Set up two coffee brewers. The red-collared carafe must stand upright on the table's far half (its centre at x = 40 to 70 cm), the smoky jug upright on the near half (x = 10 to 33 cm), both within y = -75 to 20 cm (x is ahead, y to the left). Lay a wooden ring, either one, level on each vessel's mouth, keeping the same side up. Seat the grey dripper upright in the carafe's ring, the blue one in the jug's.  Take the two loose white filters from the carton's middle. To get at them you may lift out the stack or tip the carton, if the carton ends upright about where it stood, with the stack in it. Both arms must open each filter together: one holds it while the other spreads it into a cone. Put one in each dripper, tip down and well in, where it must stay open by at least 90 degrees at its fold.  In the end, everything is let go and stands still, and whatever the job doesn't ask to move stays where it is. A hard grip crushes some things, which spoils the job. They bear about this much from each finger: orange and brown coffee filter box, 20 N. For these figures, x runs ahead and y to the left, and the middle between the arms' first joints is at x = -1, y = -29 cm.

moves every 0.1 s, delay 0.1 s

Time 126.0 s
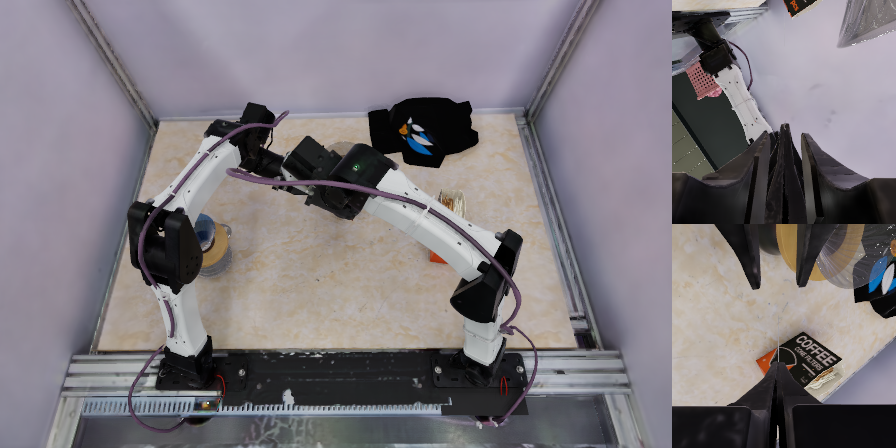C561 R500674363492584554542454578000 L490679372585551485541456580022

L502501496
L502501495
L502501495
L501500496
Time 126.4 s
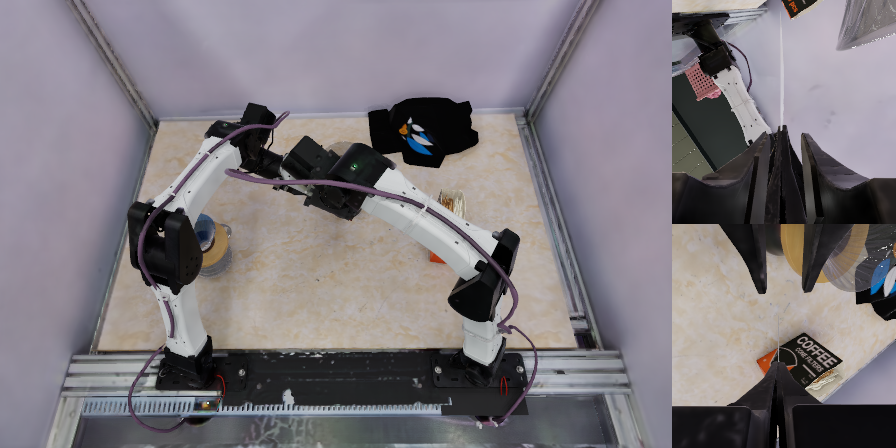C561 R500675362492584553541454579000 L490679372585551485541455580022

L501500498
hold
L500502500
hold
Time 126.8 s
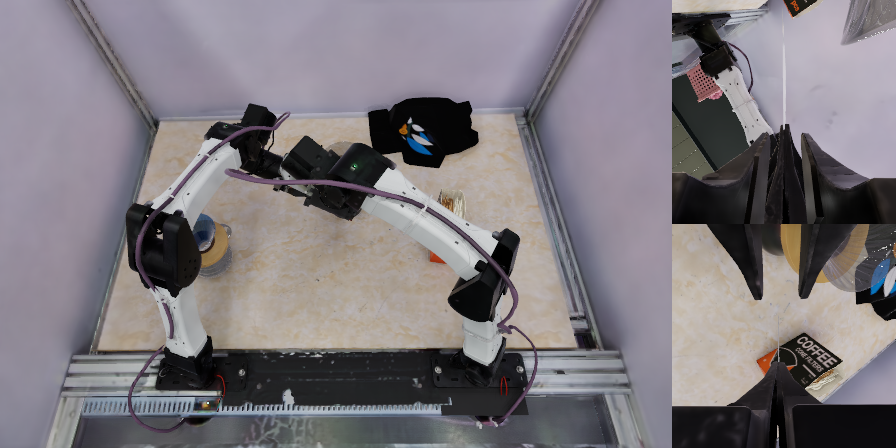C561 R500675362492584553541454579000 L490679371585551485541455579022

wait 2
L504502498
L507504497
L510505496
L510503498
L508501500
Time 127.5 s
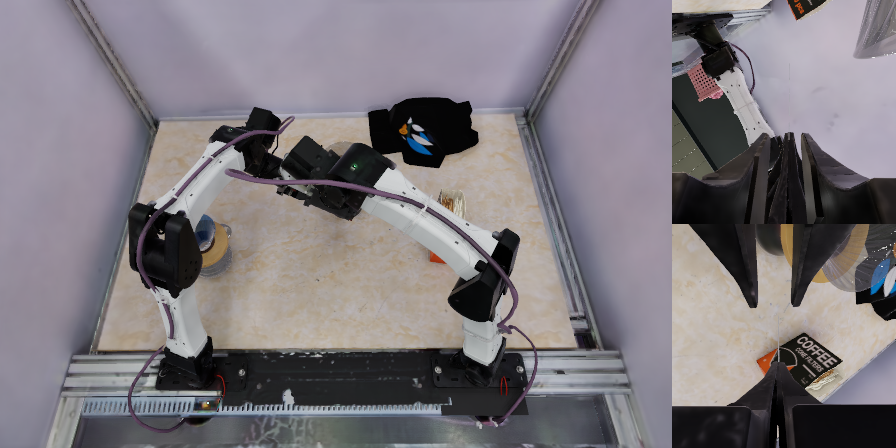C561 R500675362492584553541454579000 L492681370584552484542456580022

L507501500
L507501500
L507501499
L505500500
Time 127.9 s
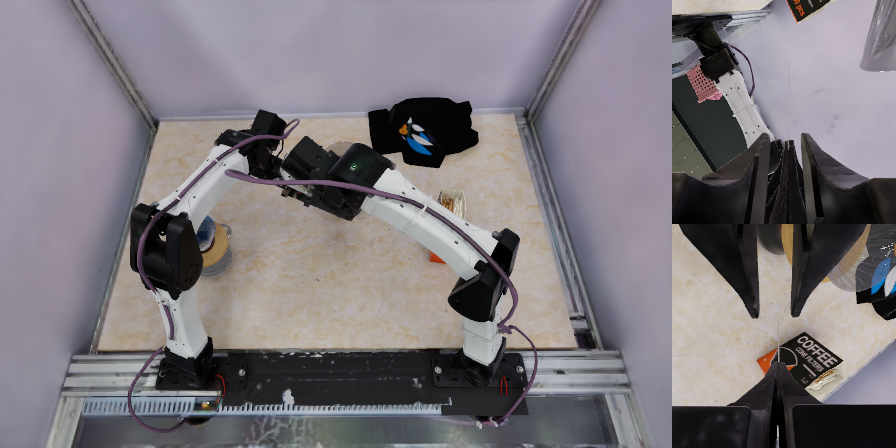C561 R500675362492585553541454579000 L495682369584552484542456580022

L503499501
L501498502
L500498502
L500498501
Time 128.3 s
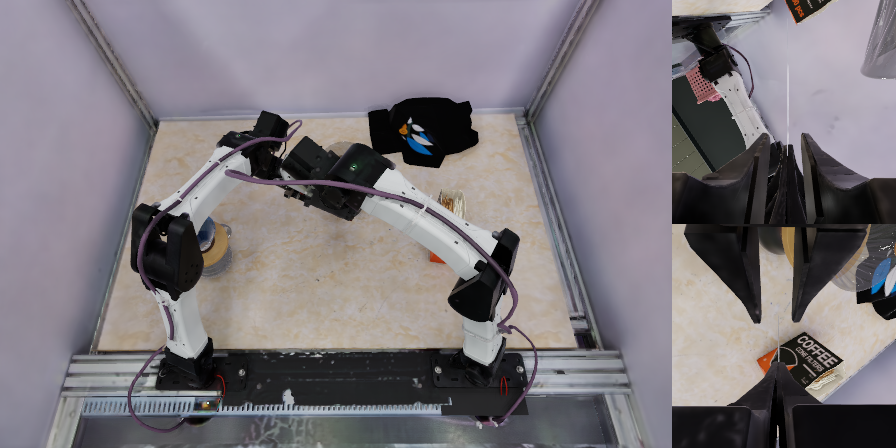C561 R500675362492585553541454579000 L496682369584551484542456580022

L500498501
L500498501
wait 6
L500499500
hold
hold
hold
hold
hold
L500500500500500500478
L500500500500500500478
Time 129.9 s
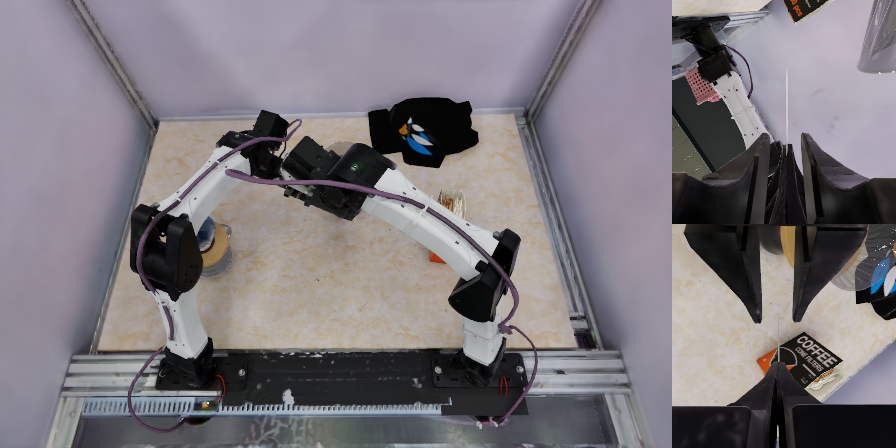C561 R500675362492584553541454579000 L496682369584551485541455579018

L500500500500500500487
hold
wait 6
R500500500500500500540
R500500500500500500540
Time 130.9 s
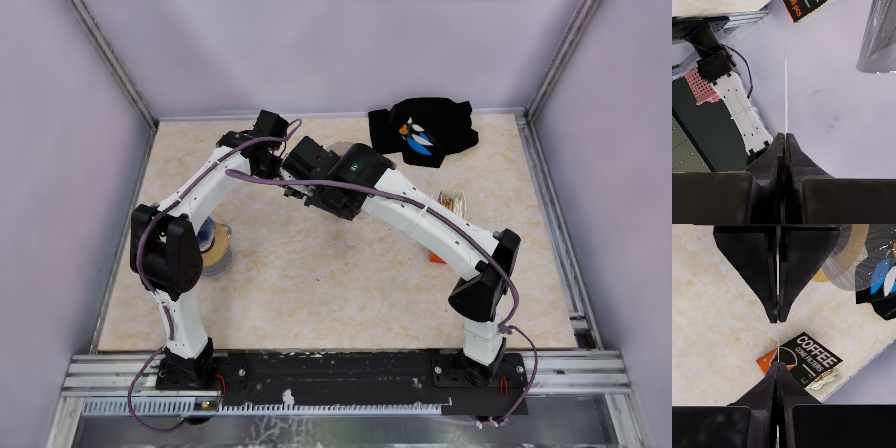C561 R500675362492584553541454579003 L496682369585551485541455579000

R499500500500500500540
R500500500500500500540
R499500500500500500540
R500500500500500500536
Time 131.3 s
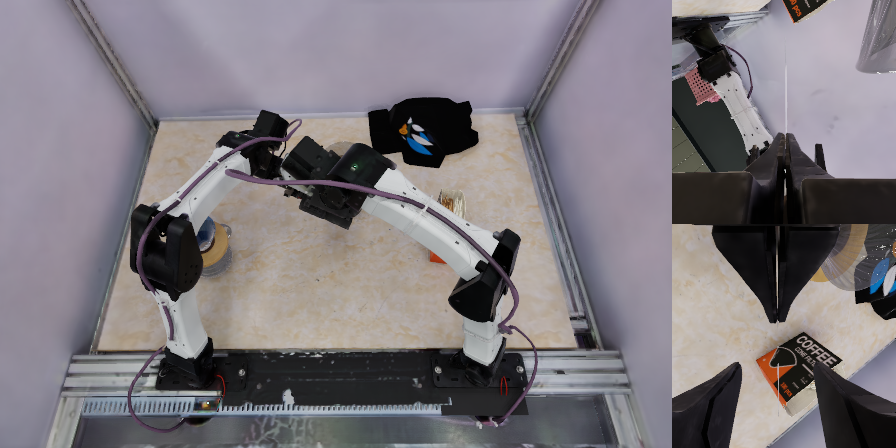C561 R500675362492584553541454579066 L496682369585551485541455579000

R500500500500500500514
R500500500500500500508
hold
hold
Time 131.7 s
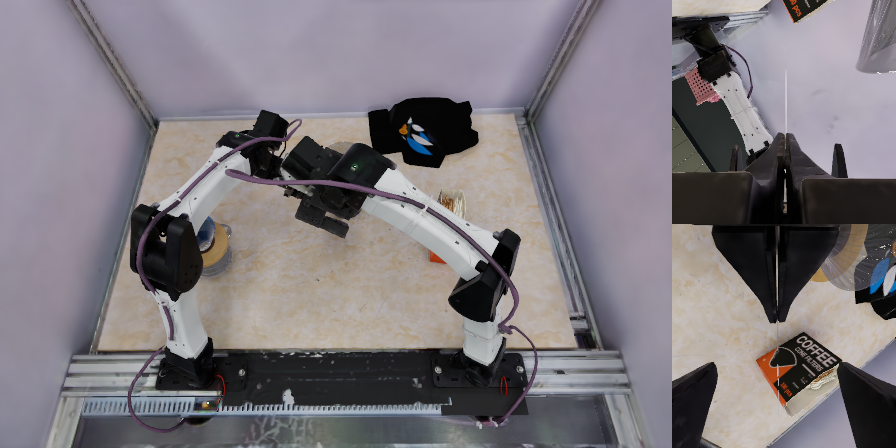C561 R500675362492584553541454579090 L496682369585551485541455579000

hold
R505501499501500502500
R510503499502499503500
R523507498504499505500
R532505498507498509500
R537506500509497512500
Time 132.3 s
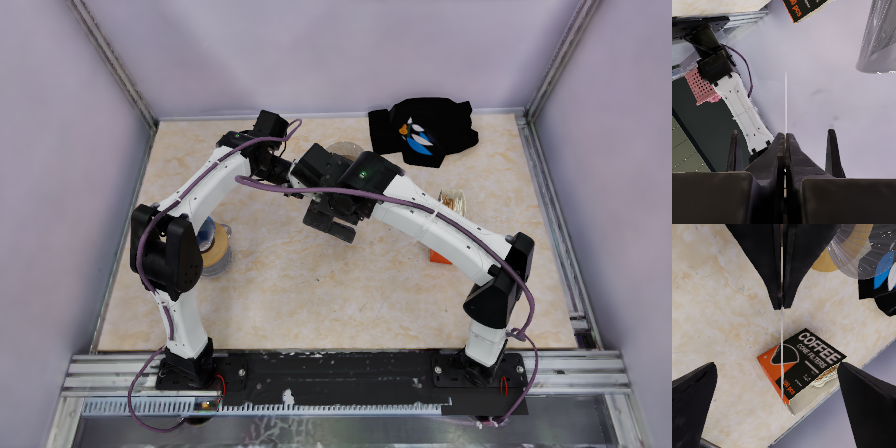C561 R506678361492584554542454578091 L496682369585551485541455579000

R534505502511495514500
R528506504511494515500
R524508504510493514500
R519507506509492512500
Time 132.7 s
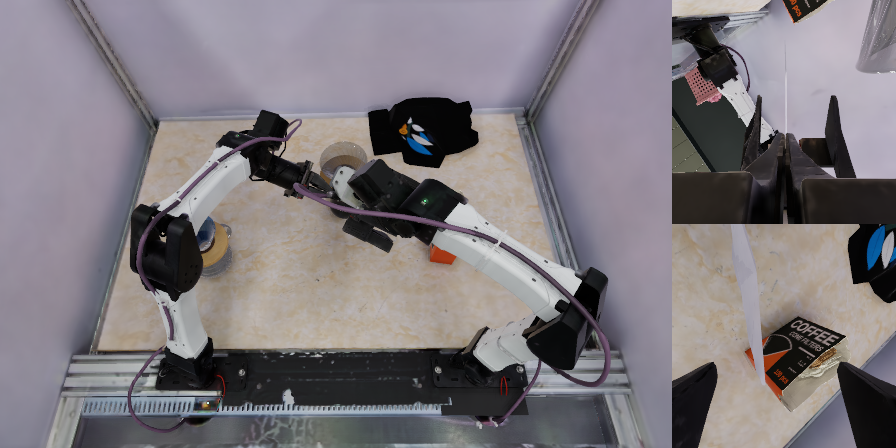C561 R523680359485577562548451573091 L496682369585551485541455579000

R514505507508492511500
R504499512505492508500
R496496515503492506500
R493493518502493504500
